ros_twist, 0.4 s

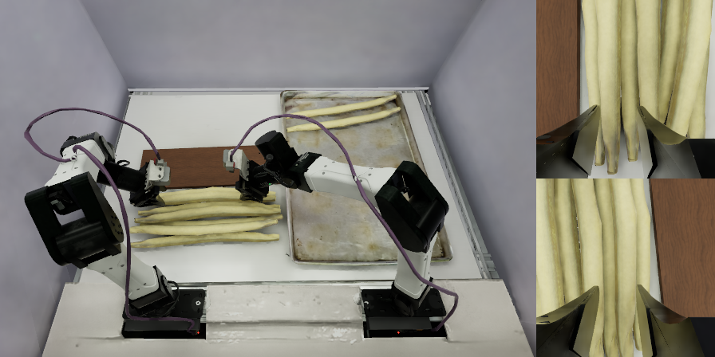R 289 110 97, 6 80 -60, 100 -4 5, 38. L 276 332 98, 10 -69 -72, -99 -11 -4, 38. Camera -109 45 859, 50 -1 -87, -1 -100 1

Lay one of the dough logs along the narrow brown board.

right_twist: {linear: {x: 0.011, y: -0.004, z: -0.038}, angular: {x: 0.00, y: 0.00, z: 0.00}}
right_gripper: {position: 0.037}
left_twist: {linear: {x: 0.021, y: -0.002, z: -0.041}, angular: {x: 0.00, y: 0.00, z: 0.00}}
left_gripper: {position: 0.038}
